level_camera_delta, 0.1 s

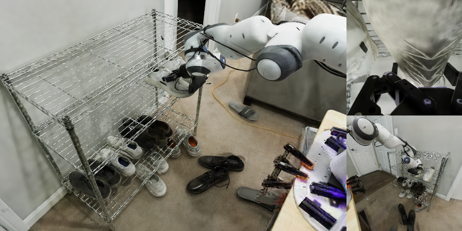R -14 698 1048, -69 55 48, -58 -3 -81, 79. Camera 647, 1 69 73, 100 -2 0

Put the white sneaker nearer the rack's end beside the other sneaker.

R498514510502502498460
